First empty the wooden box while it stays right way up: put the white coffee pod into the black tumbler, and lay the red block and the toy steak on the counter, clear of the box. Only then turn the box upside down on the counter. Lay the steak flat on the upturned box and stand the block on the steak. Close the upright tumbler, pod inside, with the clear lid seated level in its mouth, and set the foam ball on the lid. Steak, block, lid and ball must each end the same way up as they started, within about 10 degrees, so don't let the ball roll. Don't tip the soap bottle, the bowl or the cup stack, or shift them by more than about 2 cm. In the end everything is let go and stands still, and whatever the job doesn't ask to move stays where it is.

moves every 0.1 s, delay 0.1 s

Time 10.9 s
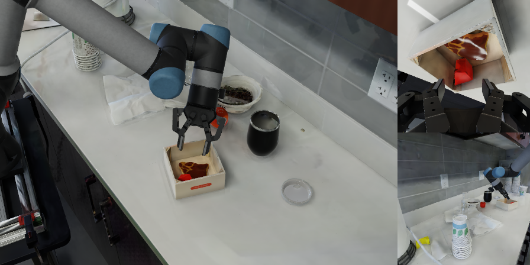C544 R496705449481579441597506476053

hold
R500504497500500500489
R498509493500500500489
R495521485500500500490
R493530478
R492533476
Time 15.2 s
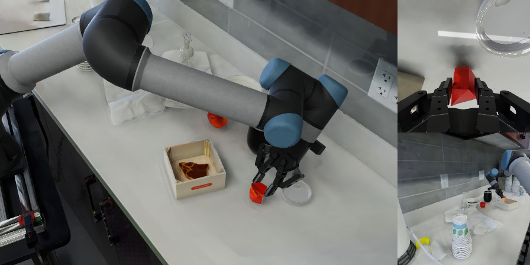C544 R540719429450579464563506423031

R500504500
hold
hold
hold
R500501500500500500517
R500501500500500500517
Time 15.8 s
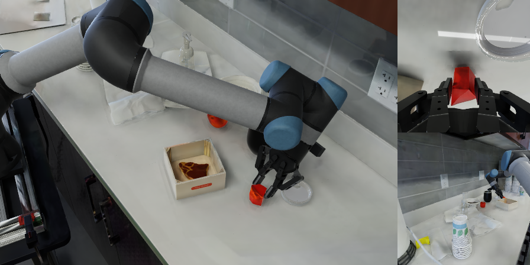C544 R540720429450579464563506423031

R502495502500500500517
R503488503500500500511
R503475507500503499500
R501466511500506498500
R488466516500517494500
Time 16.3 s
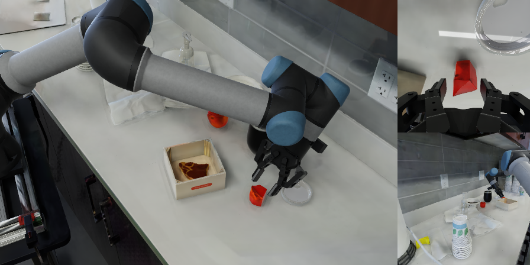C544 R540716430449579466562506422048

R475471519500525491500
R455482521501537486521
R446488522501542484521
R438493522501547483520
R440493522501547483508
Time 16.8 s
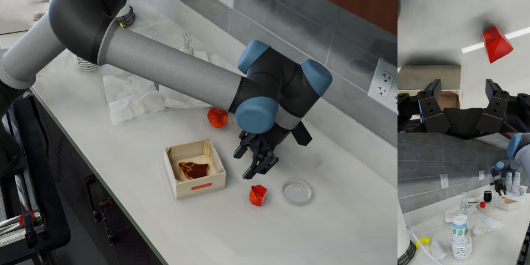C544 R524708439452587491519500402065

R443494520501544484500
R447494519501541485500
R462494513500530489500
R474495509500521492500
R490496503500509496500
